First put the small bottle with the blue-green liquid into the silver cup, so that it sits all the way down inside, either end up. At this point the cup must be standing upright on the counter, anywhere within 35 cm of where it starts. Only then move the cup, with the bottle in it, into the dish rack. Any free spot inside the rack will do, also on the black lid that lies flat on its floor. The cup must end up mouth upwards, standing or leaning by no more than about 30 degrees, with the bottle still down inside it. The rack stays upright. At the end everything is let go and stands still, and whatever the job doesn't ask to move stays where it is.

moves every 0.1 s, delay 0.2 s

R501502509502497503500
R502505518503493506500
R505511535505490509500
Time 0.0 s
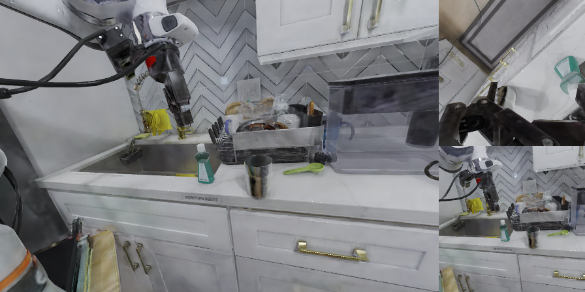C519 R476525343516598488460517590087e367446284

R508515550507488511500
R510520553507488512500
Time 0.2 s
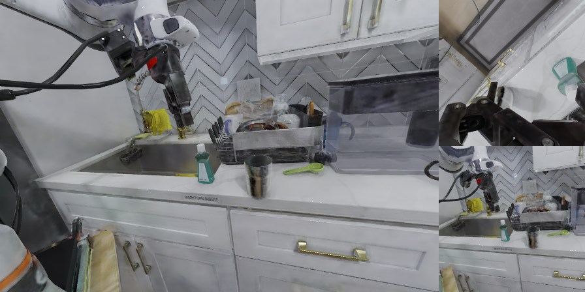C519 R476526344516598489458517589087e367446284

R511523551507488512500
R510522538506490510500
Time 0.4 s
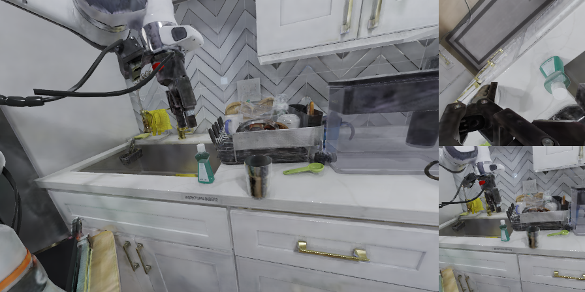C519 R476529351511599493452511587087e373444286

R509520526505492508500
R506511516503494505500
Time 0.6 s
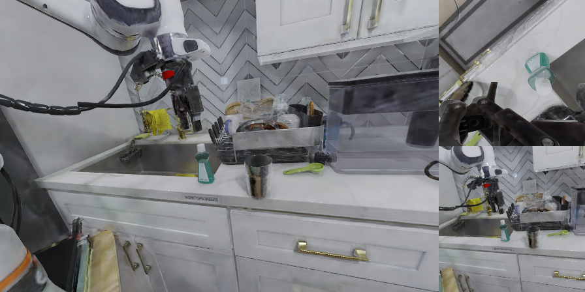C519 R477533358506600497447506584087e379442289

R504503510503496503500
R502498508502497502500
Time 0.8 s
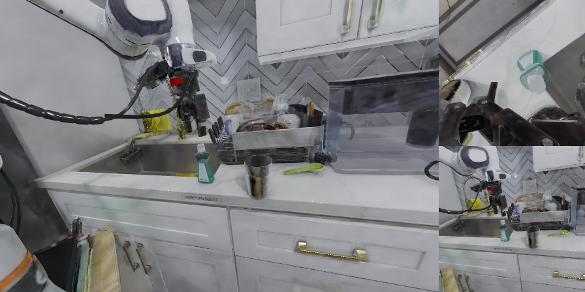C519 R478536361502600498444503583087e383442292

R501495507503498501500
R501495506502498501500
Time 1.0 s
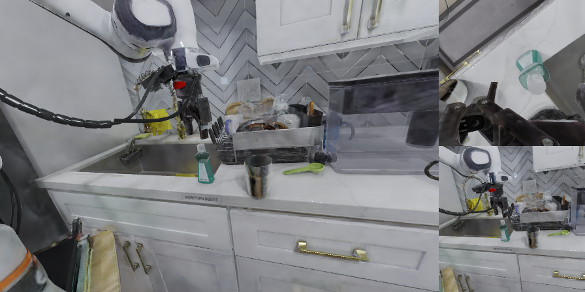C519 R478538361501600498443502582087e385441293

R501496506502498501500
R501497504
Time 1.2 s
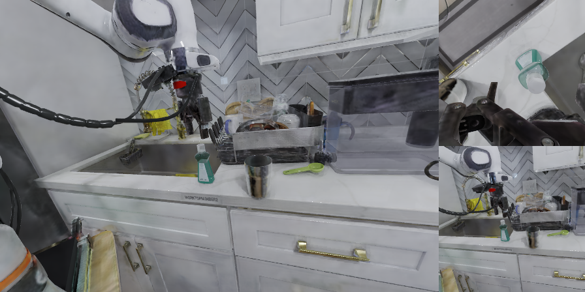C519 R478537362501600499443502582087e385441293

R500499503
hold
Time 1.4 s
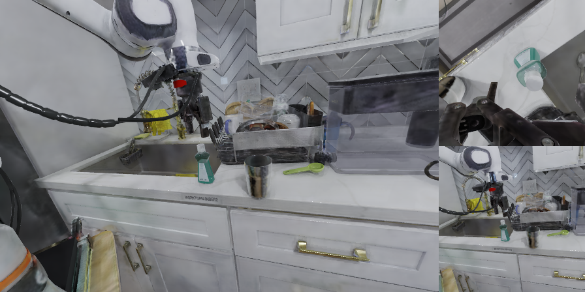C519 R479537363501600500442501581087e385441293

hold
hold
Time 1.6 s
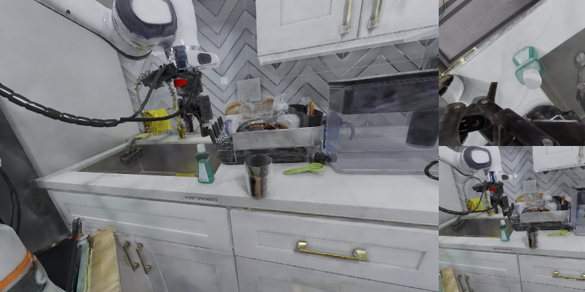C519 R479536363501600500441500581087e385441293

hold
hold
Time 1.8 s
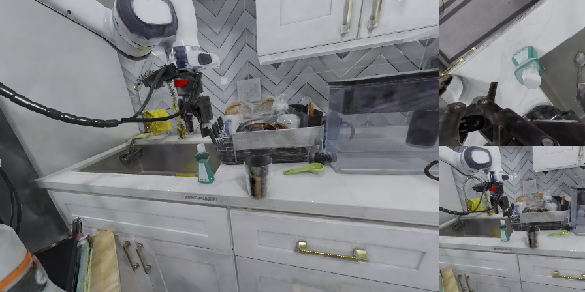C519 R479537363501600500441500581087e386441293

hold
hold
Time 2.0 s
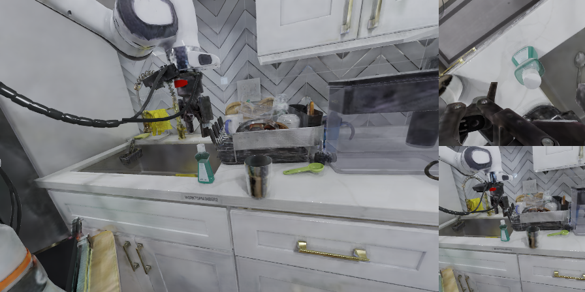C519 R479537363500600500441500581087e386441293

R500508499
R501517500
R501524500
R501529500
R501526500
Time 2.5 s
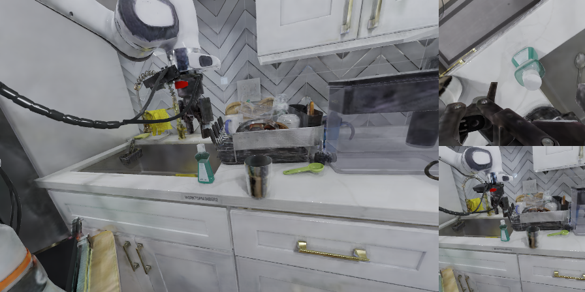C519 R479538363500600500441500581087e387441293

R500520500
R500513500501500499492
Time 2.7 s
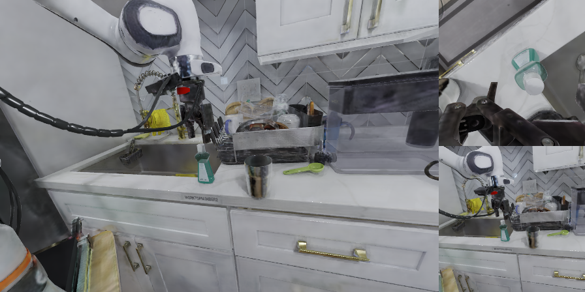C519 R479542363499600499441500581087e388441294

R500508499501500498492
R500505499501500498460
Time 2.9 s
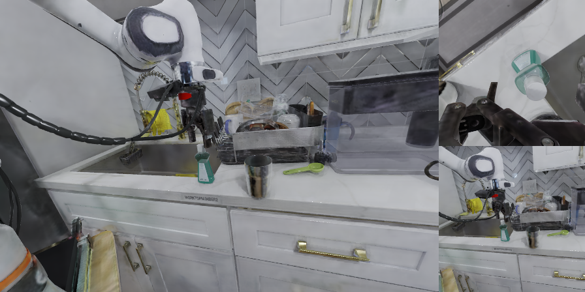C519 R479545364499600499441500581086e389441295

R500503499501500498460
R500503499501500498460
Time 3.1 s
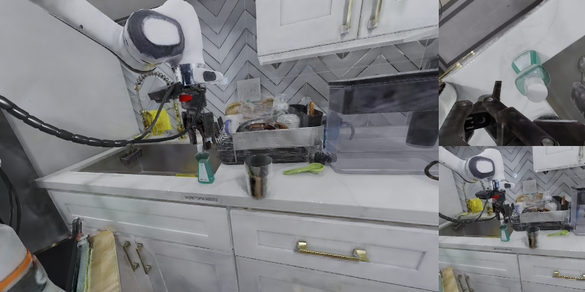C519 R479546364498600499441500581079e390441295

R500503499501500498460
R500503499501500498460
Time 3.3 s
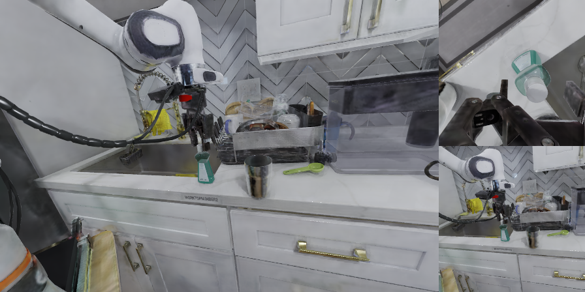C519 R479546364499600499441500581061e390441295

R499503499501500499460
R499501498501500499464
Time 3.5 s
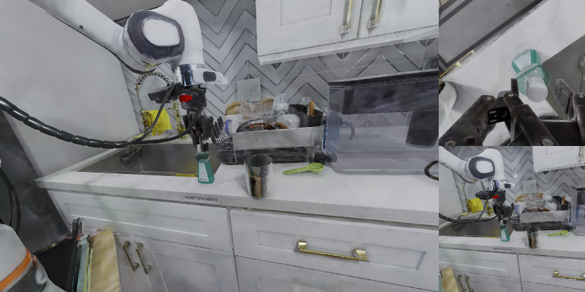C519 R479546364499600499441500581046e390441295

R499499498501500499474
R498499498500500500477
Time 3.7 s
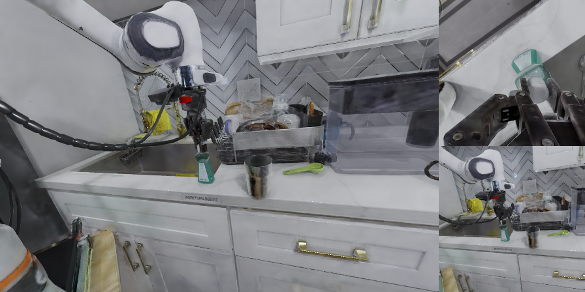C519 R479547364499600500441500581025e390441295

R499499499500500500477
R499499499500500500477
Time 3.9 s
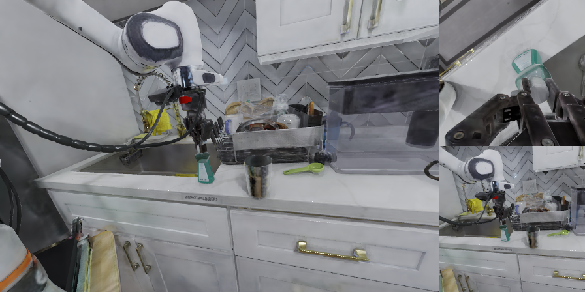C519 R479547364500600500441500581023e389441295

hold
hold
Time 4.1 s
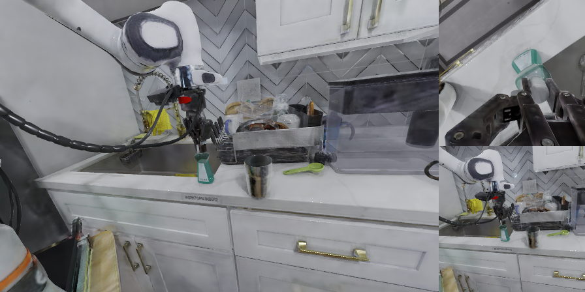C519 R479547363500600500441500581023e389441295

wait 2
R500488500
R500478500
R502455499
R502435498
R514422491
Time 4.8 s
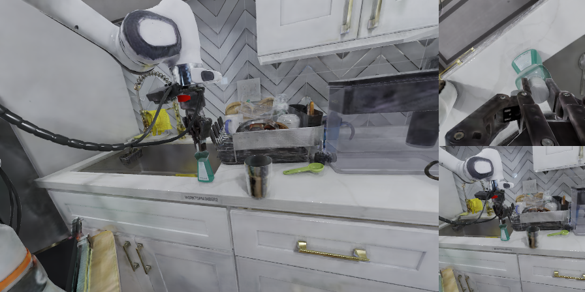C519 R479544363501600501441500581023e388441294

R525418485
R545435473
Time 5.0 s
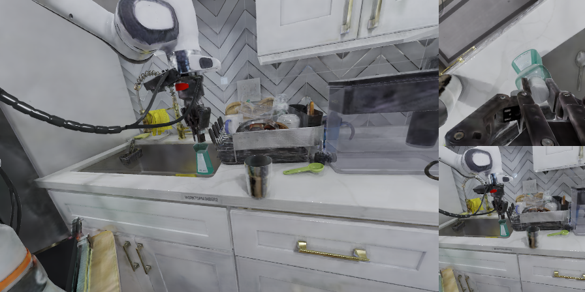C519 R479536363501600501441500581023e386441293

R562454464
R573477459497501502490
